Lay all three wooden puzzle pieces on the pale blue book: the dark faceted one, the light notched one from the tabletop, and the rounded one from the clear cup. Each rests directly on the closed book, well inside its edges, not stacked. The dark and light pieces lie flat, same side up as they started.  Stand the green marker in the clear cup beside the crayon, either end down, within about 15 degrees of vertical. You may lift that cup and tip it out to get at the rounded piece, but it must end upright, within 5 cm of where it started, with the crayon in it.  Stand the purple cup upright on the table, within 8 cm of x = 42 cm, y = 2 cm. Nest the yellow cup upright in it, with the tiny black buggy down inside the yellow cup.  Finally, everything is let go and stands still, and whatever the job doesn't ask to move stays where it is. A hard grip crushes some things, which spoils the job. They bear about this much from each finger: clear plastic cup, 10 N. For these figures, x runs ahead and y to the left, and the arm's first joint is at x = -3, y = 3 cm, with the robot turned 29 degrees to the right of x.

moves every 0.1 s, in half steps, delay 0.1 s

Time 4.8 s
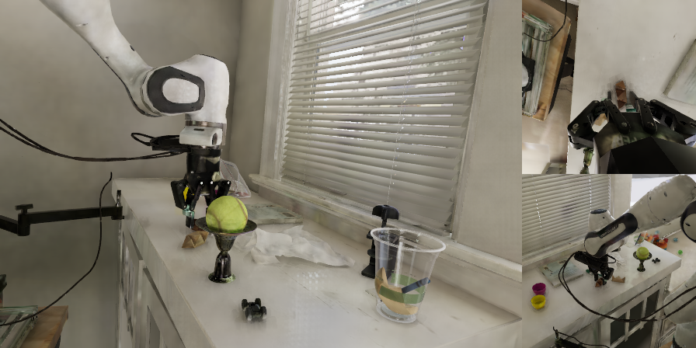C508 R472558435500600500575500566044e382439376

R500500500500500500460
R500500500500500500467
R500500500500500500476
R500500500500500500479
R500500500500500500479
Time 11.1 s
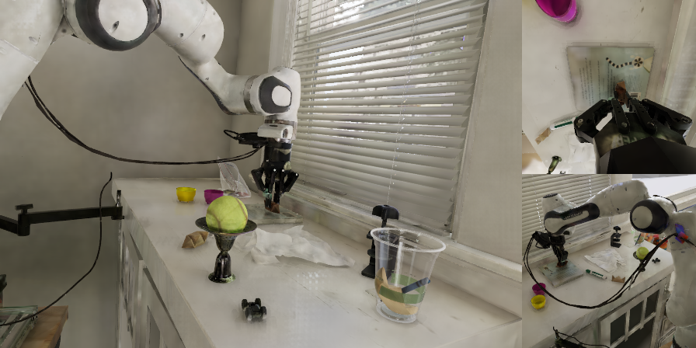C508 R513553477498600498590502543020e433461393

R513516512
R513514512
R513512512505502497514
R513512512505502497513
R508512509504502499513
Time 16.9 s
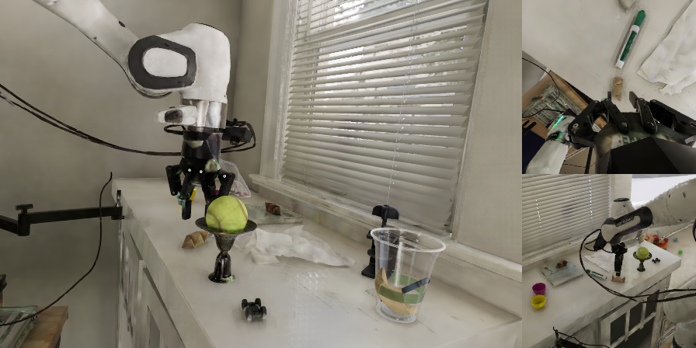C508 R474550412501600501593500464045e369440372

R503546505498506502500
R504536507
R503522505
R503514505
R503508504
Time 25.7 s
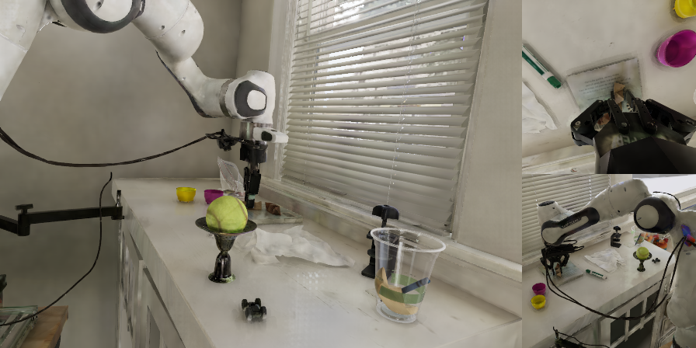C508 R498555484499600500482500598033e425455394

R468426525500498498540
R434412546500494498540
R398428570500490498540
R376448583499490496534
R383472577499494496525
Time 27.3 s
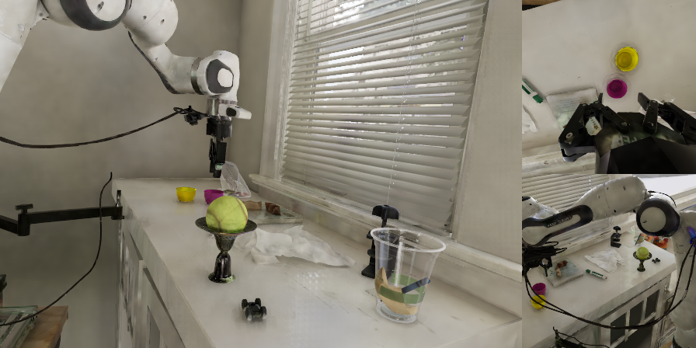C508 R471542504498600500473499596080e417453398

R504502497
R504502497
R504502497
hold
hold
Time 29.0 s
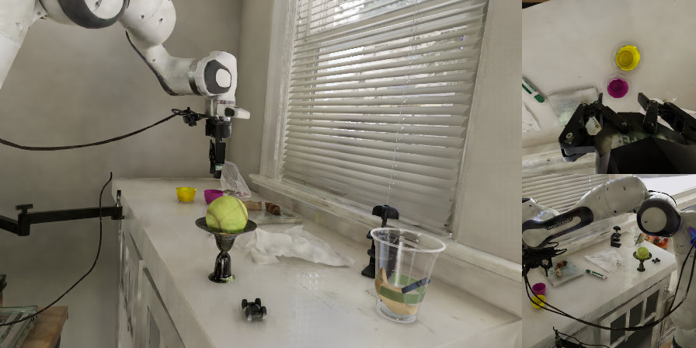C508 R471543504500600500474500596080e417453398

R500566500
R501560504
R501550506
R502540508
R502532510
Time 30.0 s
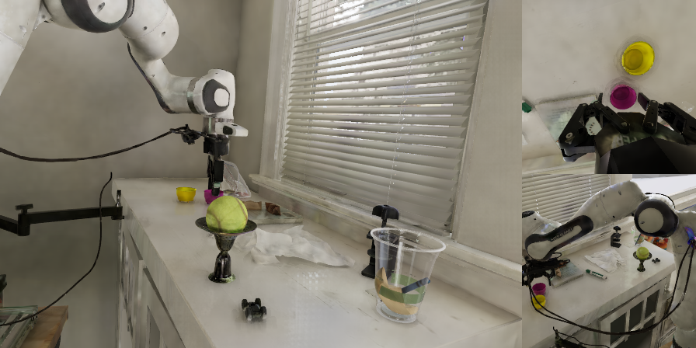C508 R471554502500600500473500596080e418454399

R502508510
R502508510
R502506510
R504502507
R504498507
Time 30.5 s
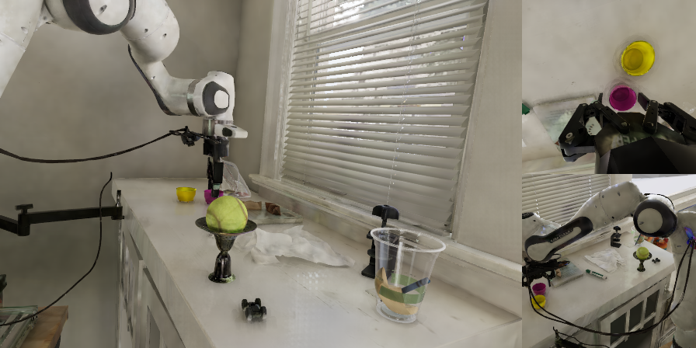C508 R470556503500600500473500596080e419454400

R503496505
R500496502
hold
hold
R497500496
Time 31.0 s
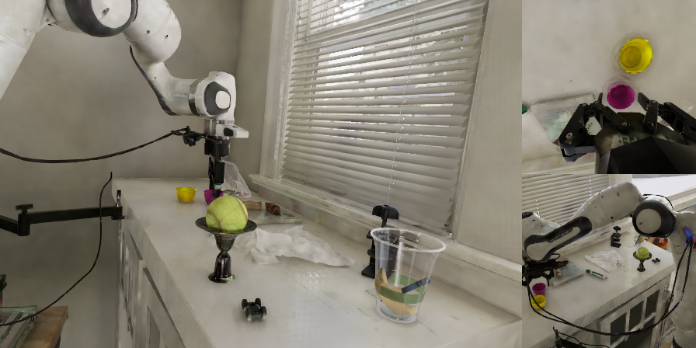C508 R471556504500600501474500596080e419455400

R497500496
R497500496
R497500496
R497500496
R497500496
R497500496
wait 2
R500498500498500500460
R500498500500500500460
R500498500500500500460
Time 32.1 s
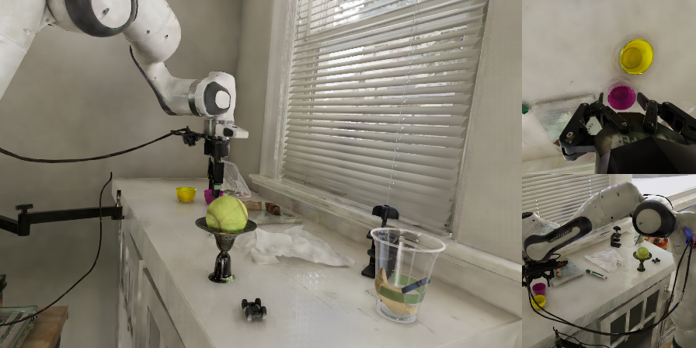C508 R471556504500600500474500596067e419455400

R500498502500500500460
R500498502500500500460
R500500500500500500460
R500500500500500500460
hold
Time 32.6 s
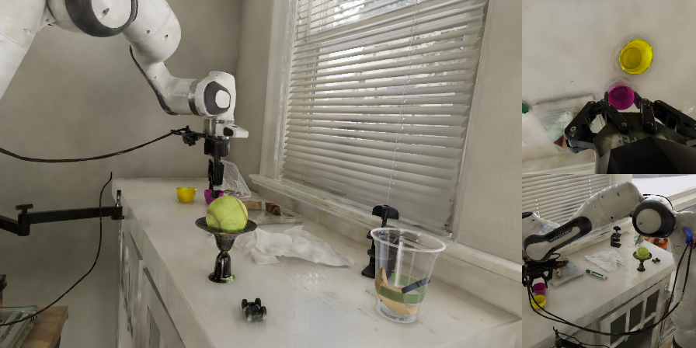C508 R471556504500600500474500596058e419455400

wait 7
R498476490
R496452478
R486432431
R475416387
R463422342
R454434309
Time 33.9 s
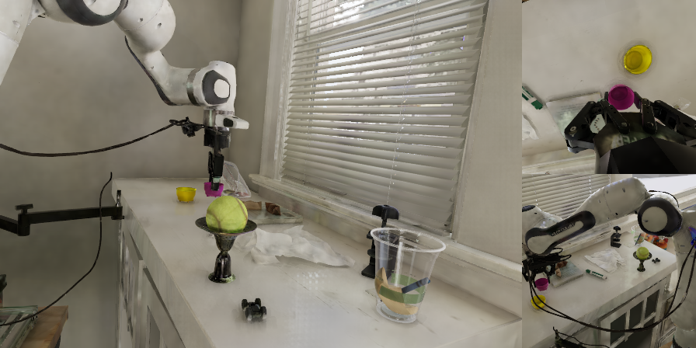C508 R471548498500600499474501597058e414451396

R449458294
R446480290
R454510316
R464530344
R477552397507500494490
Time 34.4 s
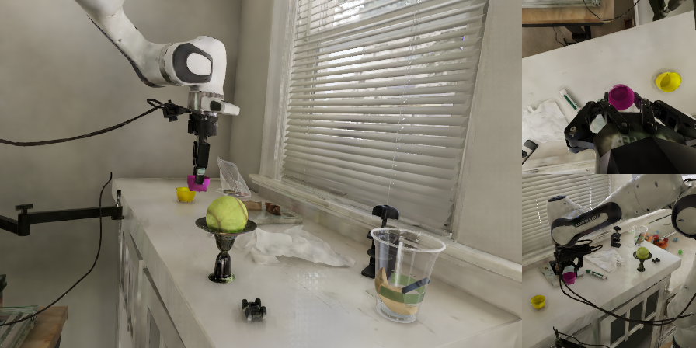C508 R463541467498600496474503596058e393440381

R487568437509500496490
R495566468509500496490
R503558483510500498490
R506546491508498498490
R507540496508498498490
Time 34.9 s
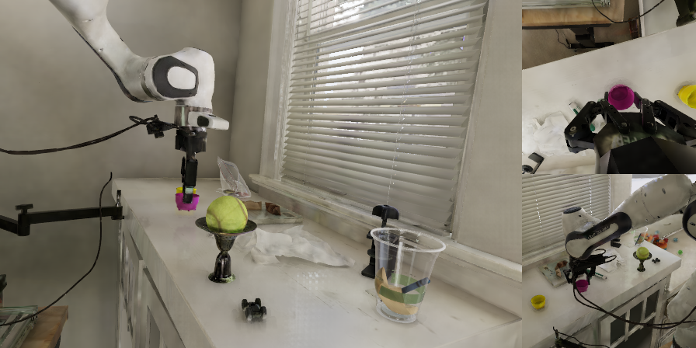C508 R460551457499600496474503597058e386439377

R510528498508498498490
R510518498508498498490
R510510498508498498490
R510506498507498496490
R510506498507498496514
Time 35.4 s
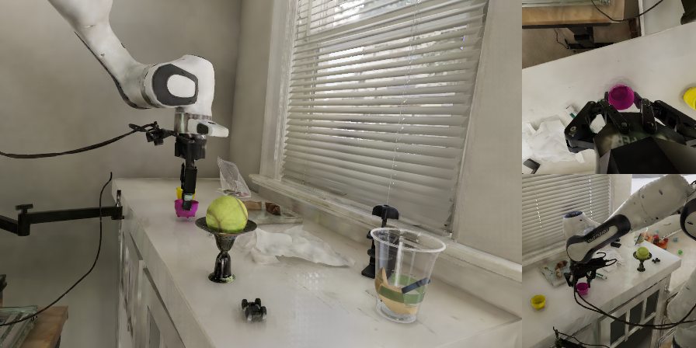C508 R460554457498600497474503597058e387439378

R509506496507498496514
R507506494506500499514
R503502493504500499508
R501498496
R498496498
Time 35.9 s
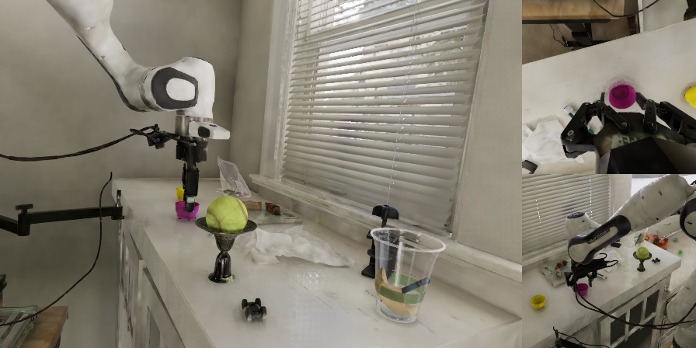C508 R462556457499600499474500596072e387439378

R496494499
R496496499
hold
hold
hold
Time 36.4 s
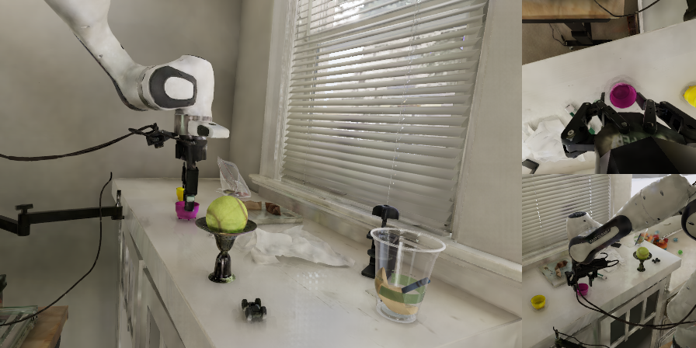C508 R461555457500600500474500597071e386439377

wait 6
R500474502
R500448502
R491426545500500502508
R480410582498500502508
R469422627498500502507
R461442655
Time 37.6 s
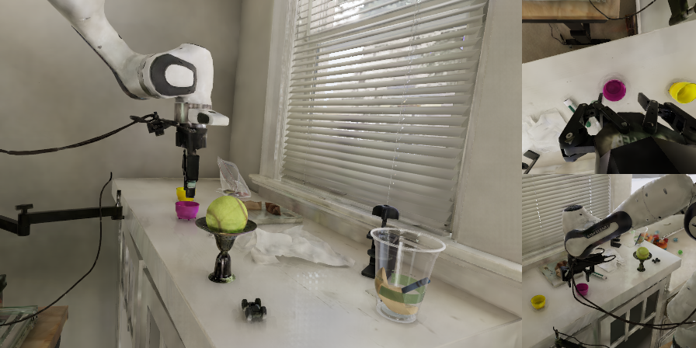C508 R460546463501600501473499596080e385439377

R463470667495502505500
R474490669493504506500
R486504652493504506500
R496508638493506506500
R503510605495506505500
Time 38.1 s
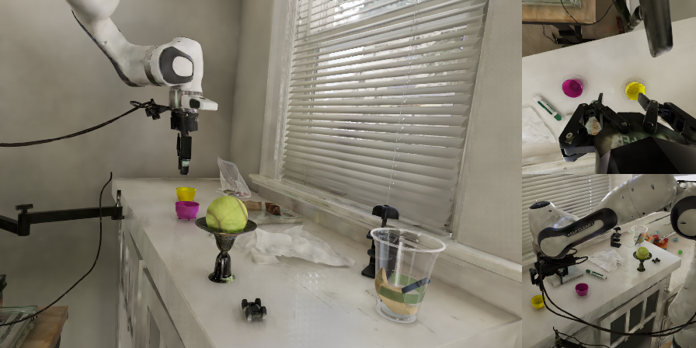C508 R449539494501600502471498596080e396442386

R507508582495506503500
R511504551495506503500
R514500526492506502500
R515498511492506500500
R515498503493506497500
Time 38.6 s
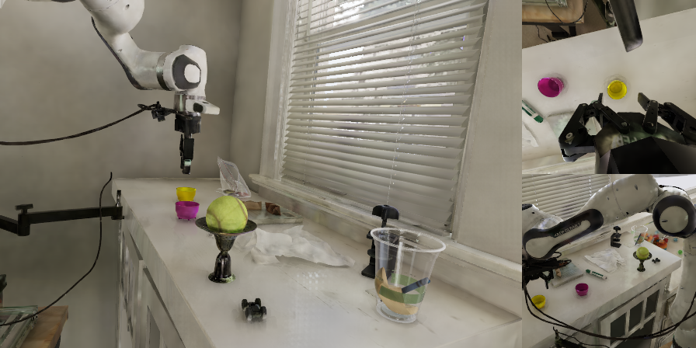C508 R449541504498600503472497596080e405446393

R513500501493504497500
R510502500493504497500
R509502502494504499500
R507502503
R505502503
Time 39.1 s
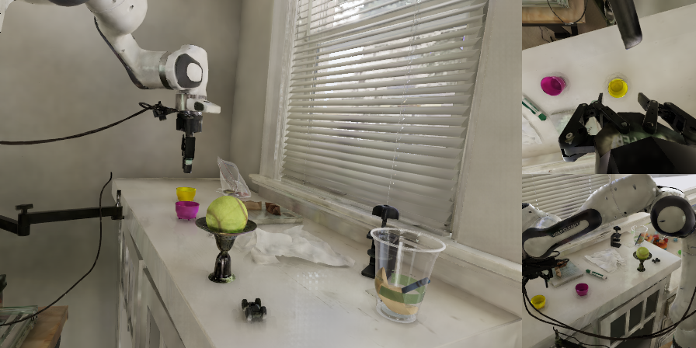C508 R450540504500600500474500596080e407447394

R504502501
hold
hold
hold
hold
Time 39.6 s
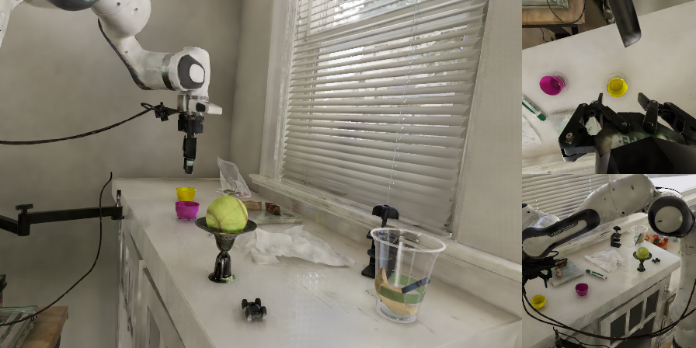C508 R451541504499600499474500597080e408448395

R499498496
R499498496
R501498496
R501498496
R499498496
R499498496
R497498496
R499498496
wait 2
R497502496
R497502496
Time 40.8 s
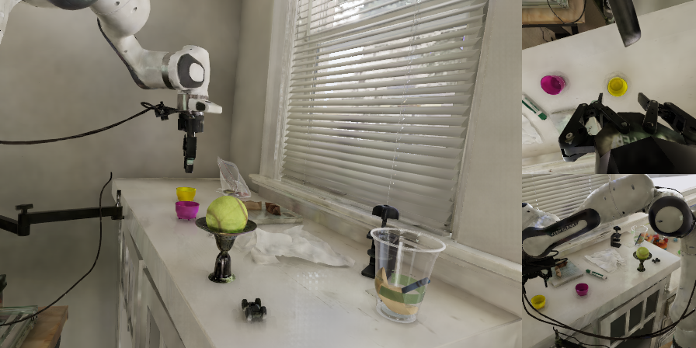C508 R451540504499600499474501597080e408448395

R498502498
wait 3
R498520500
R498538502
R499556504
R502566510
R505562515
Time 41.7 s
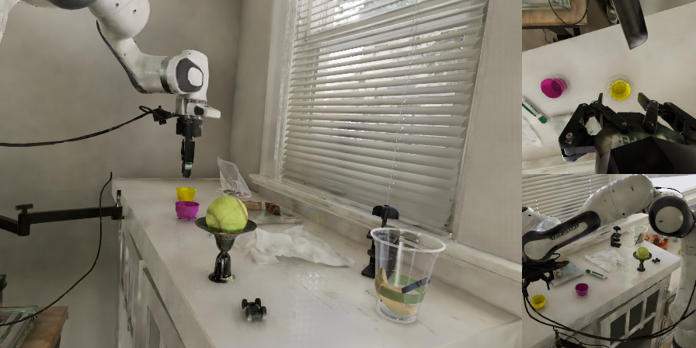C508 R449544502499600498474502597080e408448395

R508554517
R508544519
R508538521505500497500
R508528521505500497500
R506520521
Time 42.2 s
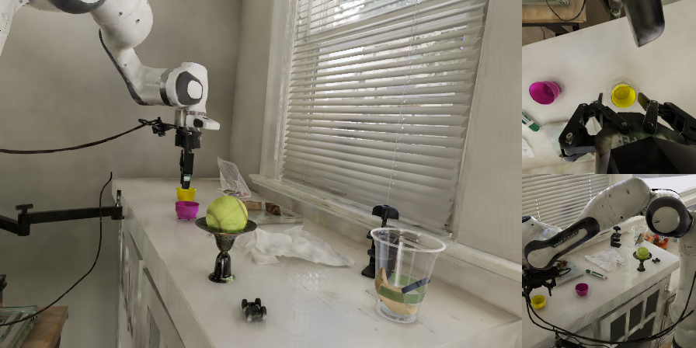C508 R449552502498600498473502596080e409448396

R506514521
R506510521
R506510521
R506510517
R504508511
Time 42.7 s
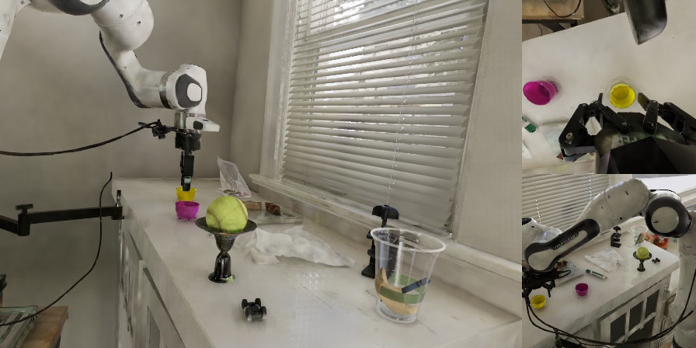C508 R450553503500600499473501596080e410449396

R504504507
R501500506
R501496504
R501494504
R500496502
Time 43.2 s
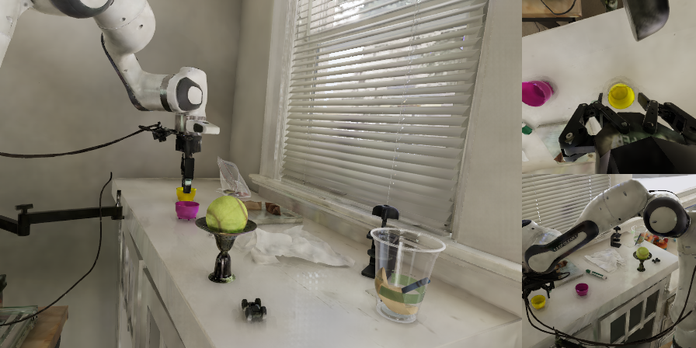C508 R450555504500600500474500596080e411449397

hold
hold
hold
hold
R498500498498500500460
R498500498498500500460
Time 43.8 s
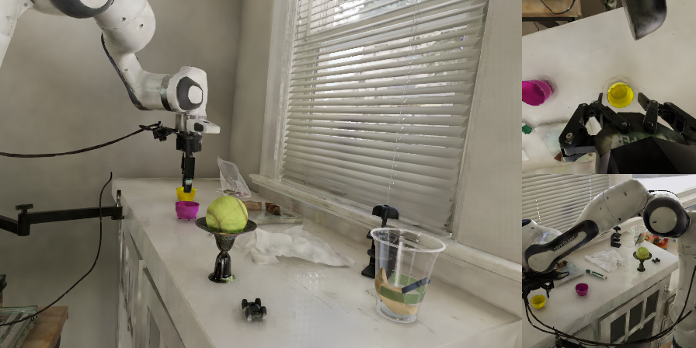C508 R450554504500600500474500596079e411449397

R500500498498500500460
R500498498498500500460
R500498498498500500460
R500500498498500500460
R500500498500500500460
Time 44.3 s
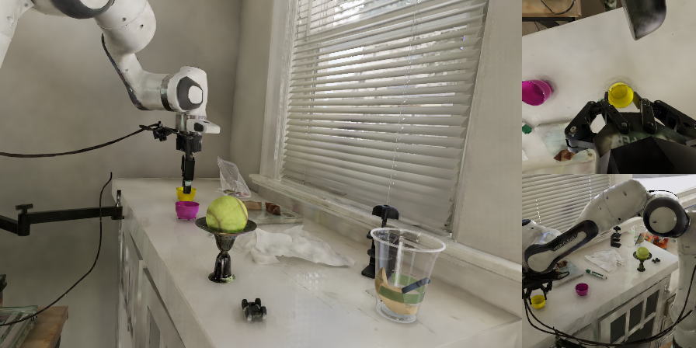C508 R450554504500600500473500596057e411449397

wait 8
R500478490
R503456483
R511430445
R519412406
R526408368
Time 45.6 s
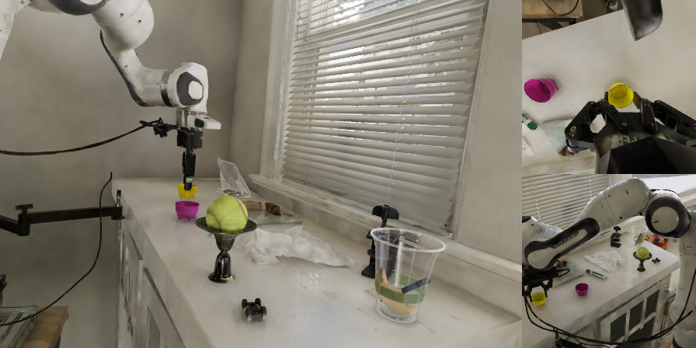C508 R452550502500600500474500597057e408448395

R526416339
R525434323
R523448315
R519472327
R516488339
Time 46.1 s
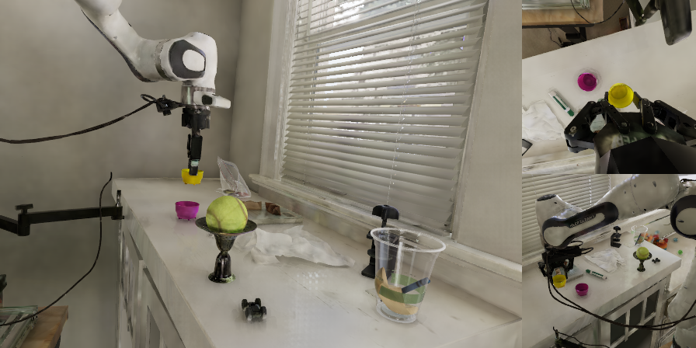C508 R459536478499600499475501597057e393441382

R509514376
R503532407
R499542445
R499546474506498499490
R500534488506498499490
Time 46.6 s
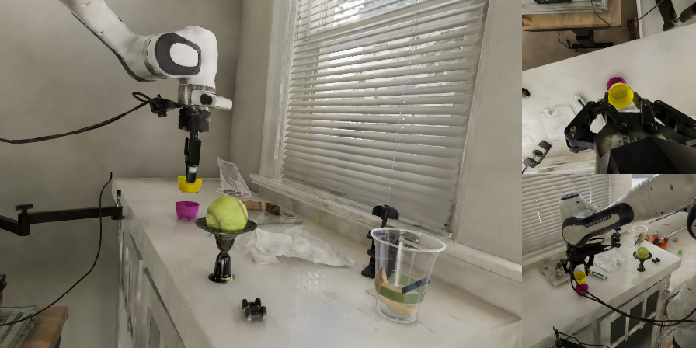C508 R461539458499600497475503597057e383439375

R501518496508498498490
R504506499508498498490
R504502501508498498490
R504500501508498498490
R504500501508498498490
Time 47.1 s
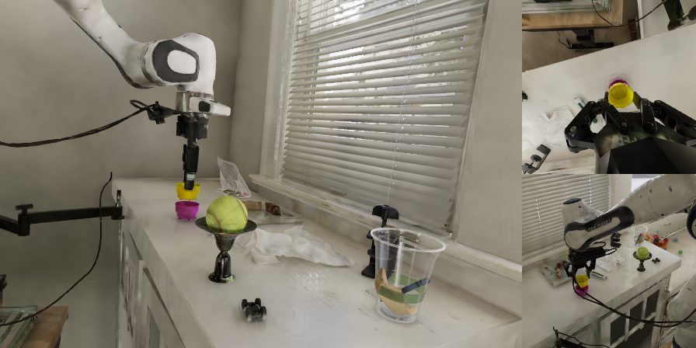C508 R461542457499600497475503597057e382439375

R504500497506498499490
R503498495
R501498496
hold
hold
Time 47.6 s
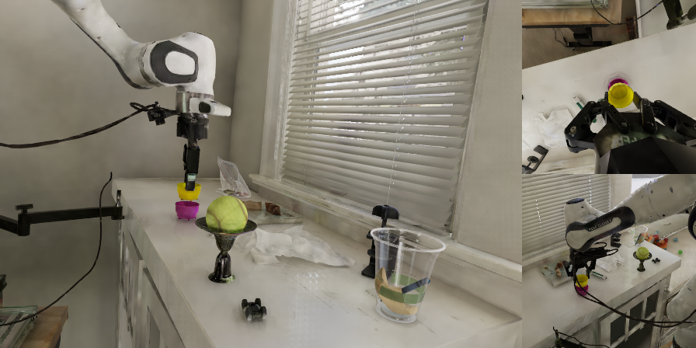C508 R461542457500600500474500597057e381439375

hold
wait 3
R498510502
R496516503
R496526503
R497530505
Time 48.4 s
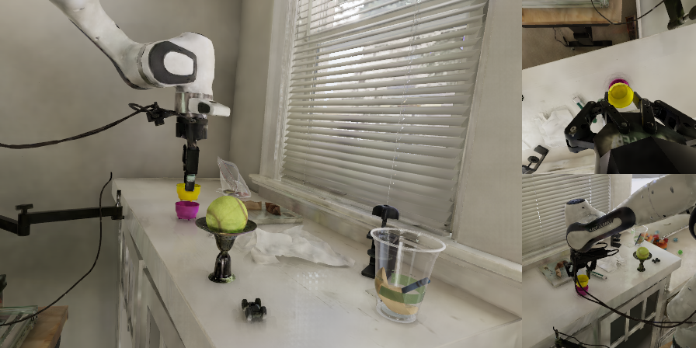C508 R461543457500600500474500597057e381439375

R497534507
R498536509
R498536511
R496540511
R496530511
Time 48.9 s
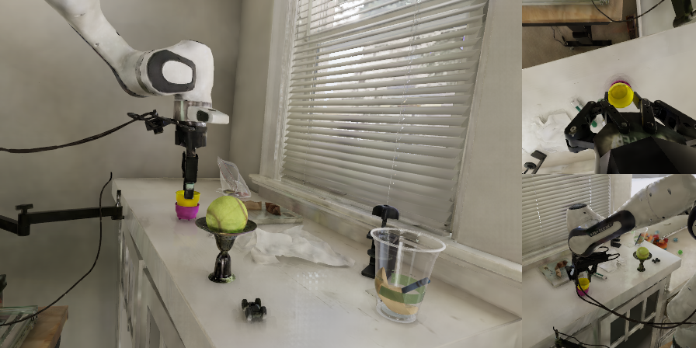C508 R461548456500600500475500597057e382439375

R496520511
R496512511
R498506511
R498506511498498500514
R500504508498500500514
